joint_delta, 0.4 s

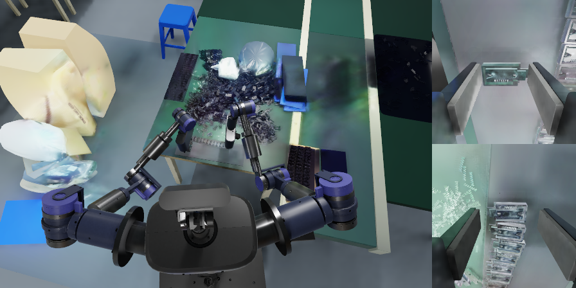R joints 136 -101 -82 -72 -9 115 112, 502 -132 31, 1 6 -100, -99 13 0, 48. L joints 40 104 -61 -65 -19 111 -126, 494 83 31, -3 -5 -100, 96 -28 -1, 38. Camera -179 -49 1296, 47 -1 -88, -6 -100 -2

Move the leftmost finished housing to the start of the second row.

R494500499505500485505499 L506499502501503489503496
